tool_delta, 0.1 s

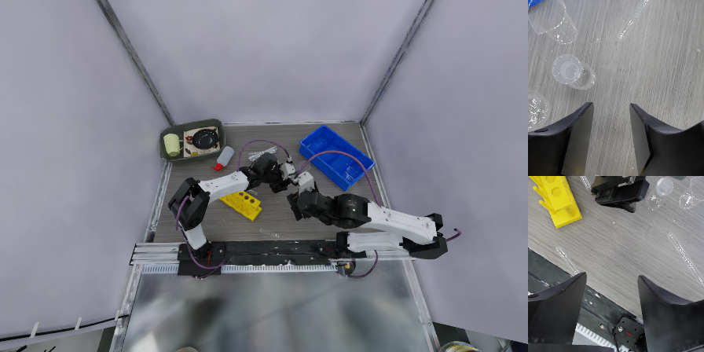R 112 721 295, -39 66 65, 84 -3 54, 59. L 72 848 443, 76 61 20, 23 3 -97, 40. Camera 966, -2 87 50, 100 3 0

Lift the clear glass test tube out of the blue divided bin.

R509498494501503503499 L517515532483498517499
